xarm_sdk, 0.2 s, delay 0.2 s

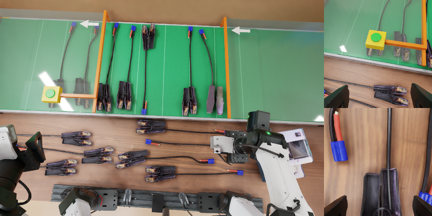R 200 -256 56, 0 21 -98, 100 -1 -1, 66. L 194 364 283, 75 15 -64, 19 -98 -1, 64. Camera 145 3 858, 25 -1 -97, 3 -100 2
right.set_servo_cartesian([199.9, -255.6, 55.9, -179.7, -12.1, 89.4])
right.set_gripper_position(597)
left.set_servo_cartesian([194.2, 364.4, 282.6, -179.3, -50.4, 10.6])
left.set_gripper_position(571)

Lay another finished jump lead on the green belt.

right.set_servo_cartesian([199.1, -254.9, 39.3, -179.4, -12.1, 89.3])
left.set_servo_cartesian([194.5, 365.0, 282.3, -179.2, -50.5, 10.5])
left.set_gripper_position(582)
